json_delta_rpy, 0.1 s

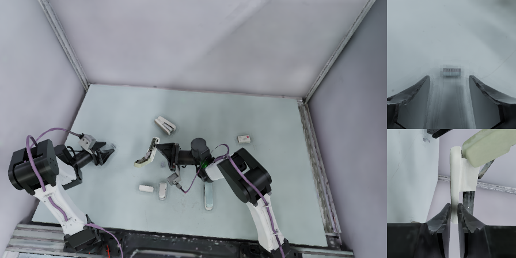R 353 126 99, 1 99 -11, -13 11 98, 9. L 377 361 28, 81 -57 -17, -58 -82 -1, 49. Camera -84 -28 938, 54 2 -84, 7 -100 2

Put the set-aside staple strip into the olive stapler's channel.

{"right": {"grip": 0.00}, "left": {"position": {"x": 0.0, "y": -0.9, "z": -2.3}, "grip": 0.57}}
